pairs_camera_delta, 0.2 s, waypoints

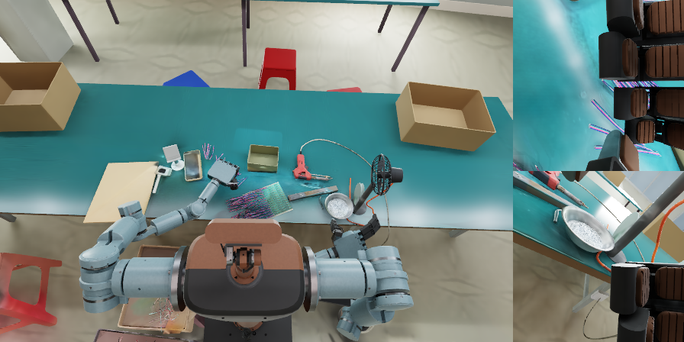R 383 223 1157, -2 -34 94, -100 -2 -3, 145, tips -79 -43 124, -125 -204 91, -101 -217 86, -14 -81 62, 5 -92 53. L -119 43 1362, -6 55 83, 6 -83 55, 0, tips -71 88 94, -66 99 98, -38 89 79, -12 82 62, 8 92 53. Camera 1219, 2 -53 -85

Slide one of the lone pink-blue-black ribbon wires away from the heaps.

R: position x=+0 y=+0 z=+0 rotation rx=-0.1 ry=+0.0 rz=+0.0 | L: position x=-9 y=+5 z=+6 rotation rx=-0.5 ry=+0.2 rz=+0.6 thumb thumb_x=+0 thumb_y=+0 thumb_z=+0 index index_x=+0 index_y=-1 index_z=+0 middle middle_x=+0 middle_y=-1 middle_z=-1 ring ring_x=+0 ring_y=+0 ring_z=-1 little little_x=+0 little_y=+0 little_z=-1
